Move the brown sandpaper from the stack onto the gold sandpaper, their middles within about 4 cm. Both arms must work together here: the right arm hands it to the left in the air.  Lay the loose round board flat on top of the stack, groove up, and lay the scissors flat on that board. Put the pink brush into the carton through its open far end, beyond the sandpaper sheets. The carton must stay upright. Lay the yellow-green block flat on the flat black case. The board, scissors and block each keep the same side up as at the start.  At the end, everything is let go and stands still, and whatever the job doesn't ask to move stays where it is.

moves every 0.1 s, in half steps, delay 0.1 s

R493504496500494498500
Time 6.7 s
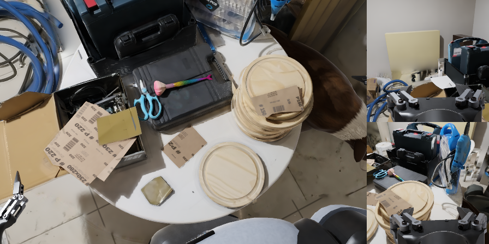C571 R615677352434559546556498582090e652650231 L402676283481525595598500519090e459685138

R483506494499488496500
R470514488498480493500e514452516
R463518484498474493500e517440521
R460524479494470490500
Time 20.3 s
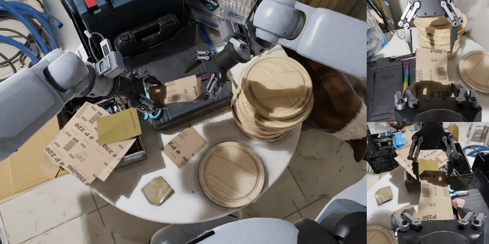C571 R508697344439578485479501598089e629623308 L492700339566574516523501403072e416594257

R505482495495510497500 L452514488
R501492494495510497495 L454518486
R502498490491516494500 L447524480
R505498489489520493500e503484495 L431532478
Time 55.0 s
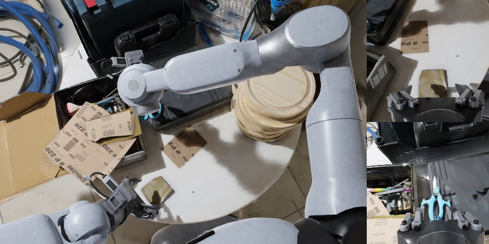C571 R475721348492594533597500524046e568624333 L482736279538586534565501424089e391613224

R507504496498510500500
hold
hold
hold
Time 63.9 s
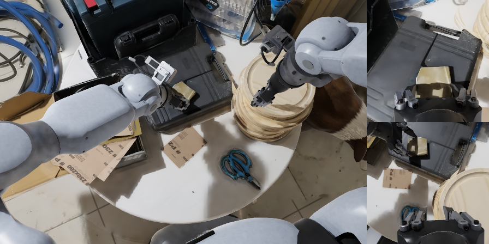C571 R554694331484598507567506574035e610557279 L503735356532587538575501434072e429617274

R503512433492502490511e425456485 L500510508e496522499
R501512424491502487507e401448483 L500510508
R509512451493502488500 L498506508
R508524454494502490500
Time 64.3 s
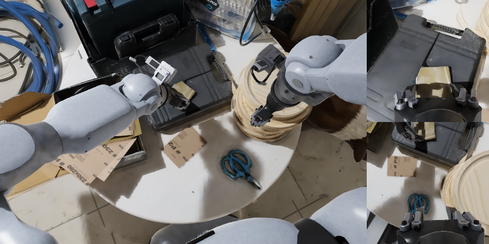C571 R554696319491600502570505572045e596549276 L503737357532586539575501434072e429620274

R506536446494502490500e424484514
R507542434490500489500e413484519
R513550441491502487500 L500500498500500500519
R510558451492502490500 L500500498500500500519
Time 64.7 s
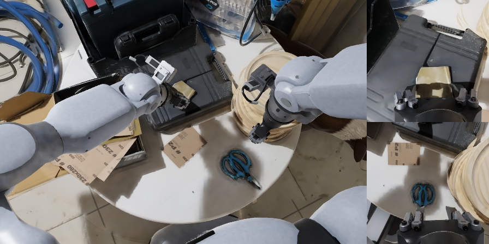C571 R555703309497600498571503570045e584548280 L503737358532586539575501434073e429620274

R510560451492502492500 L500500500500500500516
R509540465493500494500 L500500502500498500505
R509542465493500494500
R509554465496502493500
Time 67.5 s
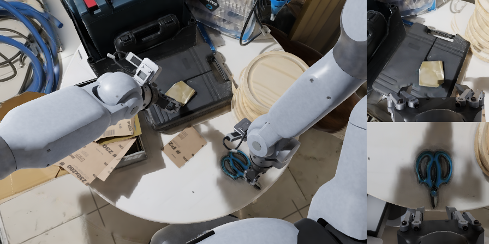C571 R560736287512598486575500567045e577576316 L495715347532586539576501435089e420599263

hold
L504500499
L504500499
L504500499
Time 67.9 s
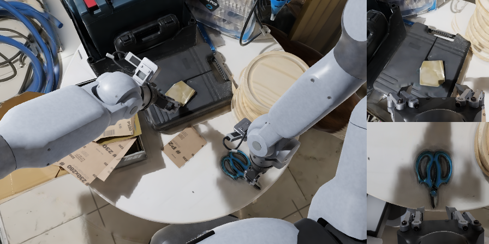C571 R560736288512598486575500567045e577577317 L495715347532586539576501435089e421598263

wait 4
R497510505
R491520510
R485532517502502500500
R482540520e497546528
R483542518e501550529
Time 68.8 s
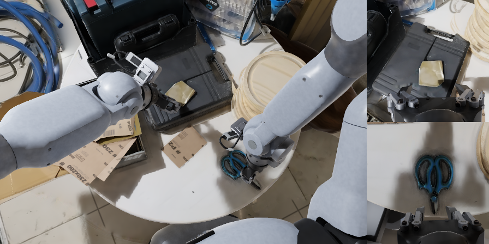C571 R558741290512598487575500566045e575581320 L495715347532586539576501435089e421598263

R483544516
R491536510
R497528505
R498518501e512524509
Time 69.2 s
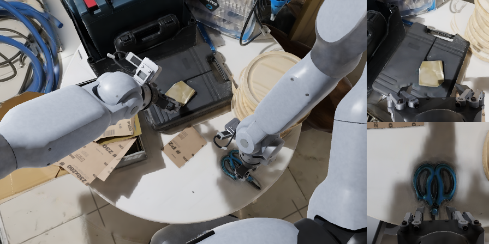C571 R556748292512598487575500566045e575590324 L495715347532586539576501435089e421598263

R500512502e517520506
R498506500
hold
R500500502500502500460
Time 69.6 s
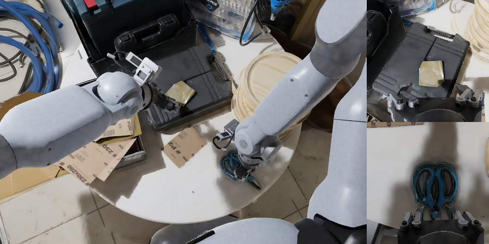C571 R556750292512598487575500566045e576593326 L495715347532586539576501435089e421598263

R500500502500502500460
R500500502500500500467
R500500500500500500479
R500500500500500500479
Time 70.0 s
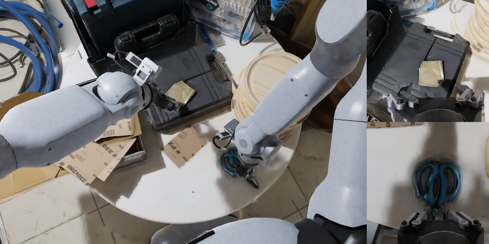C571 R556751292512598486575500566022e576593326 L495715347532586539576501435089e421598263

R500500500500500500479
R500490500
R500478502
R502456500
R502440500e545450468
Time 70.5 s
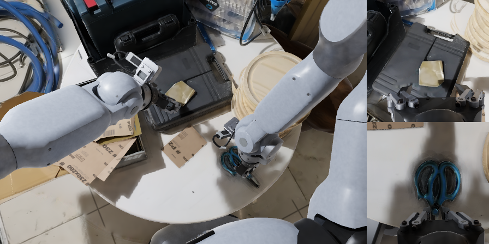C571 R556747293512598487575500566022e578590324 L495715347532586539576501435089e421598263

R500422502e557436455
R498410501
R499402504
R501400504
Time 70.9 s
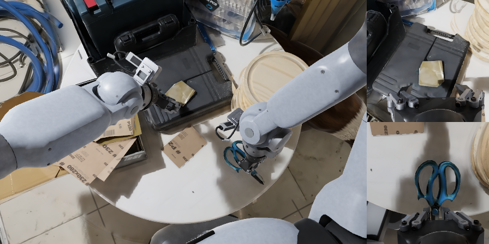C571 R556731293512598486575500566022e587576314 L495715347532586539576501435089e421598263

R499410506
R499420506
R500440502e485436430
R501456502e464442439
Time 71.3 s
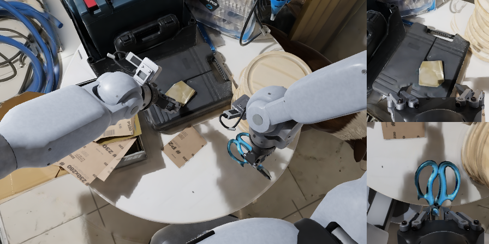C571 R556713294512598486575500566022e594562299 L495715347532586539576501435089e421598263

R508478502
R504494501
hold
hold
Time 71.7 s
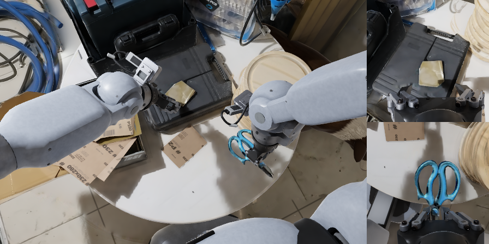C571 R556709294512598487575500566022e590555292 L495715347532586539576501435089e421598263

R507488512
R514478526500496500490
R519462556502494500490e502476459
R525450570500492500490e433446438
R532452578504494499490
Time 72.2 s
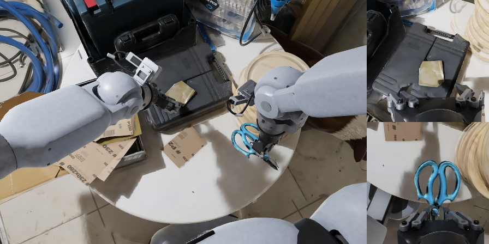C571 R559704300512598485572502569022e590553287 L495715347532586539576501435089e421598263

R535458573505494497490
R529464563502494500490e440480474
R520476544e444486484
R523484549502496499490
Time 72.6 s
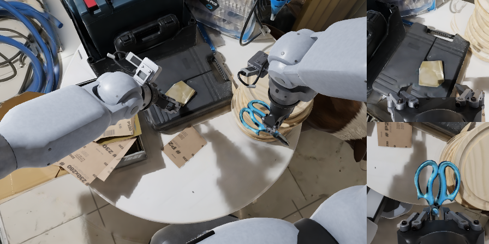C571 R564696313513598487568501573022e577546279 L495715347532586539576501435089e421598263

R526488558500492498490
R528486569500492500490e482508522
R516492543e454502509
R523498547502496499490
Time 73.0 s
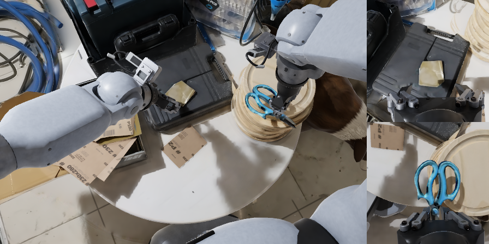C571 R568693322513598488564501577022e575547281 L495715347532586539576501435089e421598263

R529504557500492498490
R532504570500492500490e480520538
R517502546e463512524
R521508540502496499490
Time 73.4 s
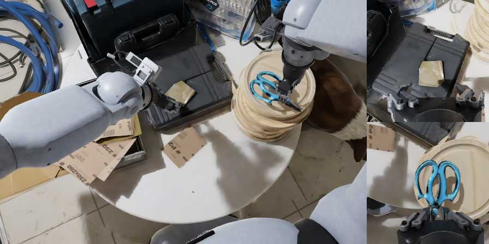C571 R574694334514598489560501580022e570549287 L495715347532586539576501435089e421598263

R520514542500494498490
R520514542
R511510530
R509512521502498500490e485512517
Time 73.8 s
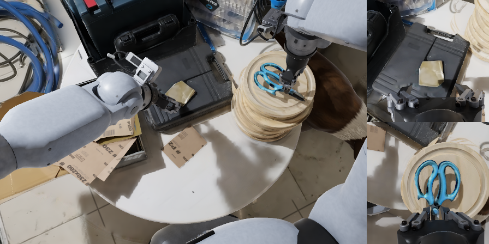C571 R577696342515598489558500582022e568553292 L495715347532586539576501435089e421598263

R508516517e481512518
R511516513
R507514512
R505512512
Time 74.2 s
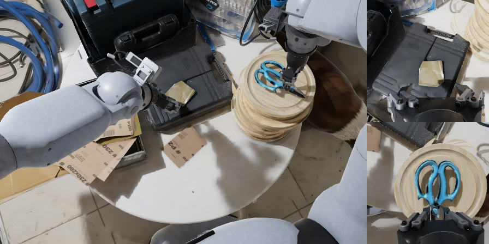C571 R578699345515598490557500582022e566555295 L495715347532586539576501435089e421598263

R504506507
R502506507
R504510507
R504512507
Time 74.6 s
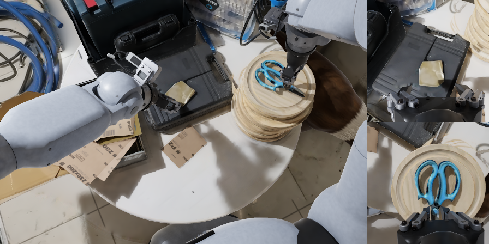C571 R579700346515598490557500582022e566556297 L495715347532586539576501435089e421598263

R502510507
R500506506500500500523
R499502504500500500523e491504504
R498500501500500500519
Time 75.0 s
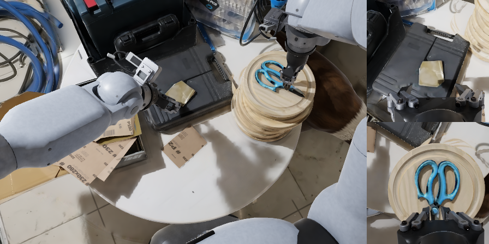C571 R580702347515598490557500582024e566557299 L495715347532586539576501435089e421598263

R502500500500500500505
hold
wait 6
R500486498
R502472499
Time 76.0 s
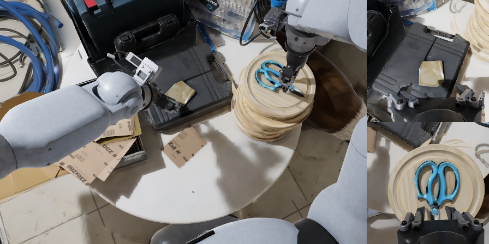C571 R580702347515598490557500582043e566557299 L495715347532586539576501435089e421598263

R511450497
R518438492
R525432492
R526434488
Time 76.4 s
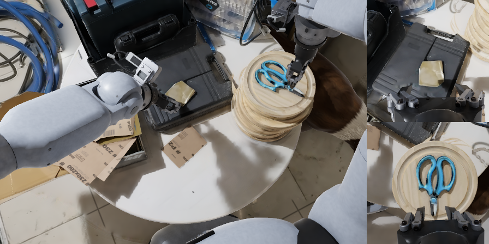C571 R582691346515598490557500582043e567552292 L495715347532586539576501435089e421598263

R523450489
R518464492
R510482494
R502492499
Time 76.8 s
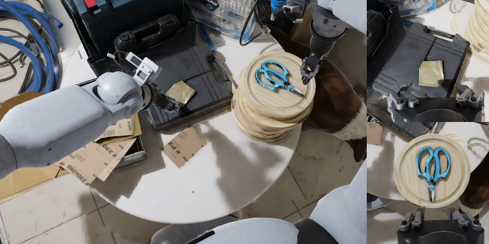C571 R587682344515598490557500582043e568549285 L495715347532586539576501435089e421598263

hold
hold
hold
hold
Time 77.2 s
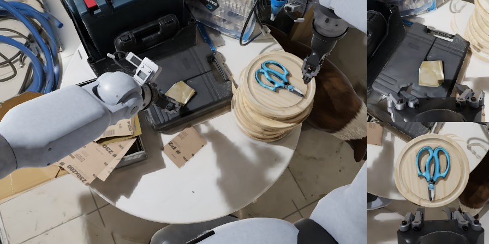C571 R587682344515598490557500582043e568548285 L495715347532586539576501435089e421598263

hold
hold
hold
hold
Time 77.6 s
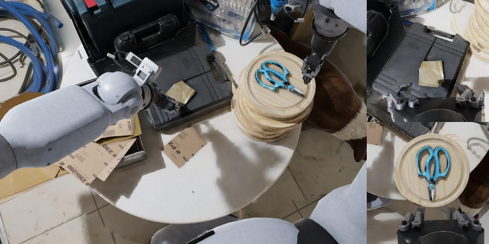C571 R587682344515598490557500582043e568548285 L495715347532586539576501435089e421598263

hold
hold
hold
hold
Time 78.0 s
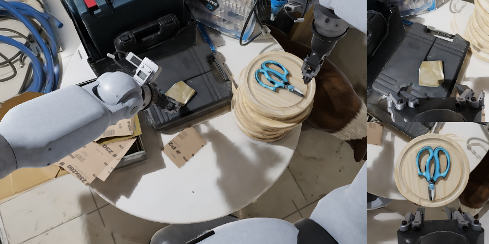C571 R587682344515598490557500582043e568548285 L495715347532586539576501435089e421598263

done
